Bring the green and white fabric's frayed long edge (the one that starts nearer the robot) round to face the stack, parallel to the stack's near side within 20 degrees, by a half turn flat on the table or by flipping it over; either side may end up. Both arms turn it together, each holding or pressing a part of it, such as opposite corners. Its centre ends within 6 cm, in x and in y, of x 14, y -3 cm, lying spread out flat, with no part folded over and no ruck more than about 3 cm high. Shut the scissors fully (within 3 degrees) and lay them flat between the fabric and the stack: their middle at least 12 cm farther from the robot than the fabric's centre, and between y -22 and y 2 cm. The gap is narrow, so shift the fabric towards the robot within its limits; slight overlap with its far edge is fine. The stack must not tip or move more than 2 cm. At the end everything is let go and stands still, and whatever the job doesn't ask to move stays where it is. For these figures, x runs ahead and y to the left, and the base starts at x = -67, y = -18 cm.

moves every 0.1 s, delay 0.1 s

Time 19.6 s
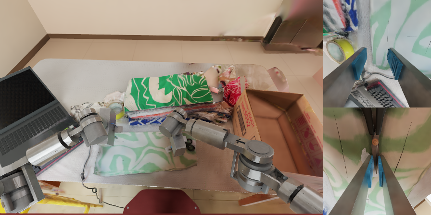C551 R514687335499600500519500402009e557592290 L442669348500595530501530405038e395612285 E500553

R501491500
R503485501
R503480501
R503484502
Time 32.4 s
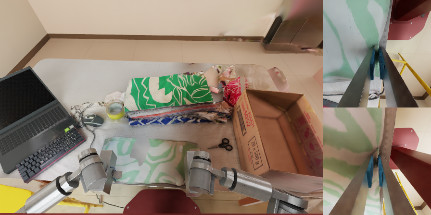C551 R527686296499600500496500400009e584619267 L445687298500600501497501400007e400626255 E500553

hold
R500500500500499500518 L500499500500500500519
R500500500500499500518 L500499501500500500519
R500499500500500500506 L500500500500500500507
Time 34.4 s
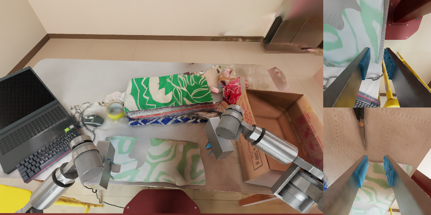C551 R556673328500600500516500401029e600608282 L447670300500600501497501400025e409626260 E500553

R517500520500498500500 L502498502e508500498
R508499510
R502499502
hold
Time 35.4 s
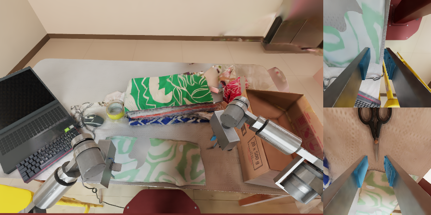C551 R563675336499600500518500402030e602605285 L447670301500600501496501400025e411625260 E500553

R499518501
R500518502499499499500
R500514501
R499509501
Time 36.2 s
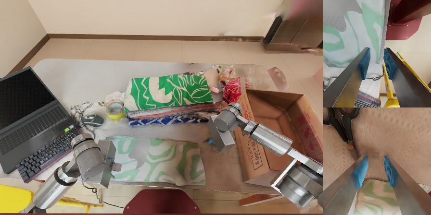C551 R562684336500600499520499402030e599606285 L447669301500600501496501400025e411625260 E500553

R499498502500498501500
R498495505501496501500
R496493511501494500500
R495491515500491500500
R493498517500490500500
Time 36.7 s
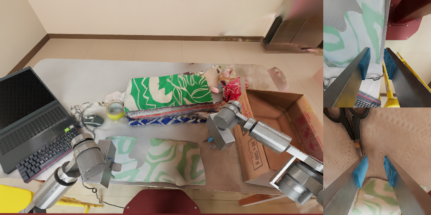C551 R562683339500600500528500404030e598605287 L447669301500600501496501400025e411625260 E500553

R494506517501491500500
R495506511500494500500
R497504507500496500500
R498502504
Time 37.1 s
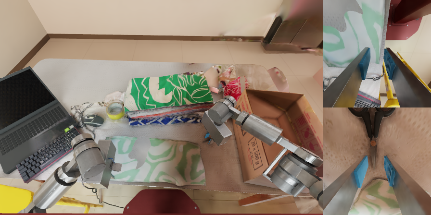C551 R559684345500600500539500408030e593602291 L447669301500600501496501400025e411625260 E500553

hold
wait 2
R500501500
R499503500
R499503500
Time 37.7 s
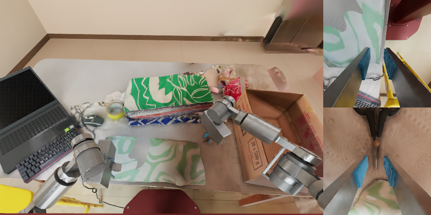C551 R559685346500600500540500408030e592601291 L447669301500600501496501400025e411625260 E500553

R499503500
R500504500
R500504500
R499503500499501500500
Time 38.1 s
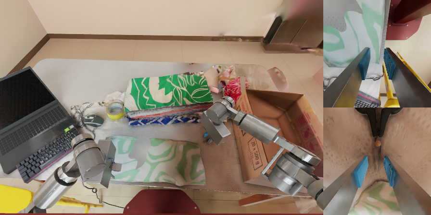C551 R559686347500600501540501408030e591601291 L447669301500600501496501400025e411625260 E500553

R499503500
R499503501
R500503500
R500502500500500500470
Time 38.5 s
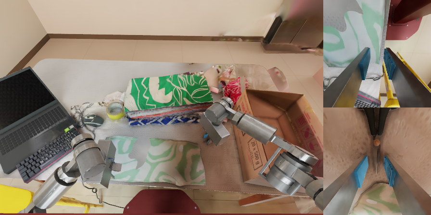C551 R559688346500600499539499408030e589601291 L447669301500600501496501400025e411625260 E500553

R500501501500500500470
R500500500500500500492
R499500500500500500492
R500501500500500500492
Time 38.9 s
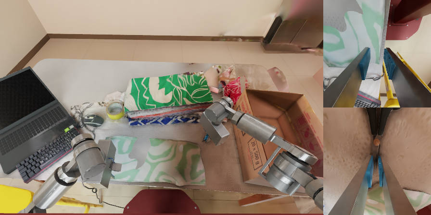C551 R559688346500600499539499408009e589601292 L447669301500600501496501400025e411625260 E500553

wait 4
R499496500
R499492500
R499485500
R498478501
R485481505
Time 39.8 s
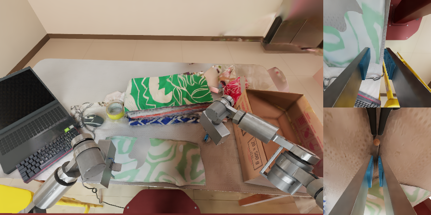C551 R558684346500600499540499408009e589600292 L447669301500600501496501400025e411625260 E500553

R471487507
R461492508504503502492
R456496510507505503492
R455498511509507502492
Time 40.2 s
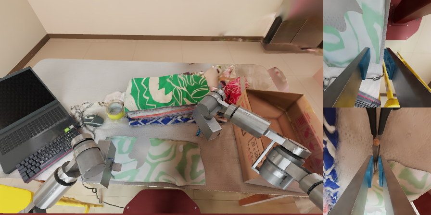C551 R545678349498600503536504407009e582597294 L447669301500600501496501400025e411625260 E500553

R454498510510508503492
R454499510510507503492
R454499510510508503492e467500490
R457501509509507503492
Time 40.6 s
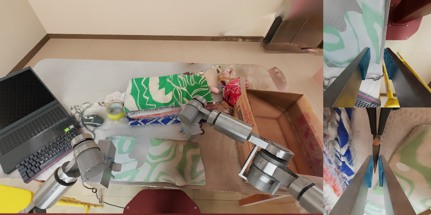C551 R525677355496598518523519405009e570597292 L447669301500600501496501400025e411625260 E500553

R462504509508506502492
R477509506505504501492
R490512503
R498511503
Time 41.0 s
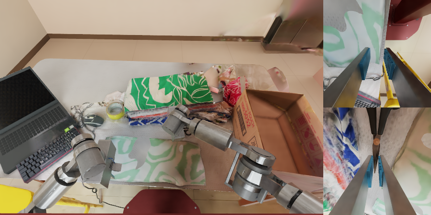C551 R512681357495596528516528405009e558595288 L447669301500600501496501400025e411625260 E500553

R500509503
R500507502
R500504502
R500502501
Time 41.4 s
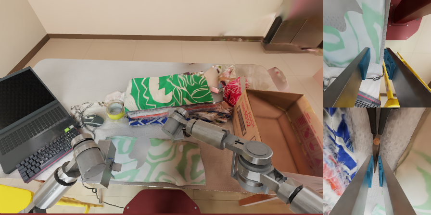C551 R512685358495596528515528405009e555591290 L447669301500600501496501400025e411625260 E500553

hold
Re502504498
Re503505498
Re503505498
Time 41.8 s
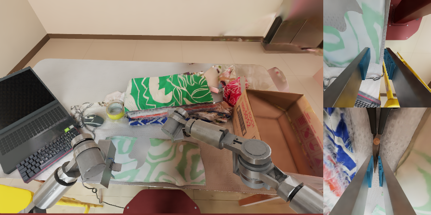C551 R512685358495596528515528405009e555590290 L447669300500600500496500400025e411626260 E500553

R500502500501500500516e508505503
R500500500501500500516e507503503
R501498502500500500505
hold
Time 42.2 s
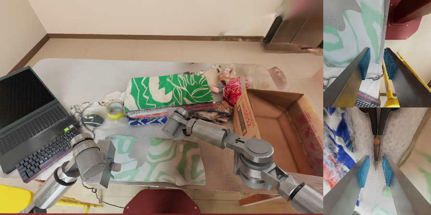C552 R516684351495596528516529406024e560590284 L451669293500600500497500400025e415625253 E500553

hold
hold
R500496499
R501492497
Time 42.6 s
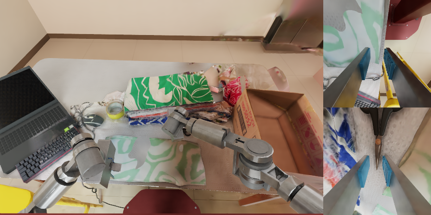C552 R516683351495596528515529405024e561590284 L451668293500600500497500400025e415625253 E500553

R503484496
R503478494
R509475486
R514474477
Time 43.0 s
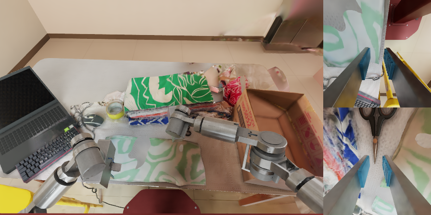C552 R517676347495596528515528405024e572590288 L451668293500600500497500400025e415625253 E500553

R521480470e541517498
R525487464e539526488
R527490461
R527489460
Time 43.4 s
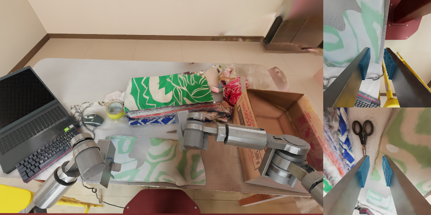C552 R525667333495596528516529406024e588596288 L451668293500600500497500400025e416625253 E500553

R525489464
R522491466e522518482
R517493475e515516483
R512496483
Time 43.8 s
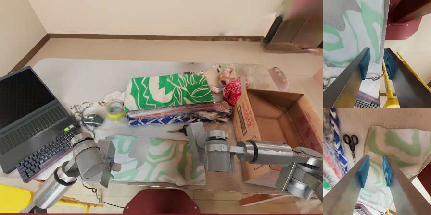C552 R535663317495596528516529406024e600602283 L451668293500600500497500400025e416625253 E500553

R506498492
hold
hold
hold
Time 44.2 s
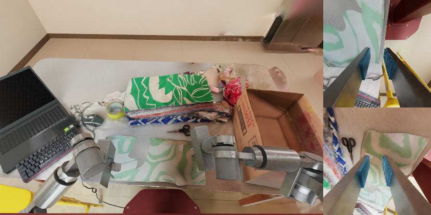C552 R537662314495596528516529406024e602604280 L451668293500600500497500400025e416625253 E500553

hold
hold
hold
hold
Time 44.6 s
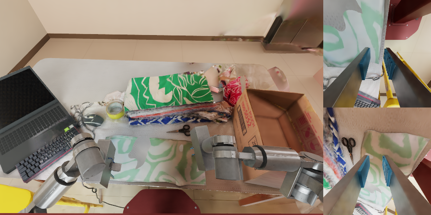C552 R537662314495596528516529406024e602604280 L451668293500600500497500400025e416625253 E500553

hold
hold
hold
hold
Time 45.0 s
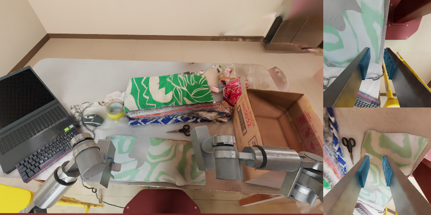C552 R537662314495596528516529406024e602604280 L451668293500600500497500400025e416625253 E500553

hold
hold
hold
hold
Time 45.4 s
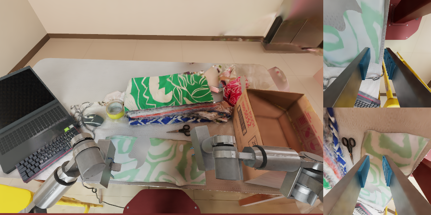C552 R537662314495596528516529406024e602604280 L451668293500600500497500400025e416625253 E500553

done
